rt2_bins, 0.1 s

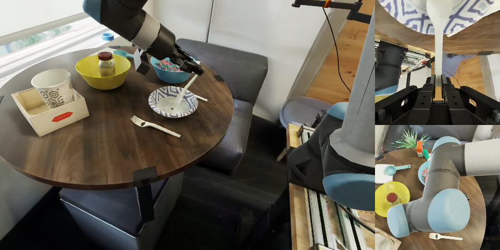R 418 -16 137, -67 -49 -57, 59 -81 0, 9. Camera 279 500 393, 20 -72 -66, -93 -35 10

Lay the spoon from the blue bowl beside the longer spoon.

0 125 125 126 135 118 124 255
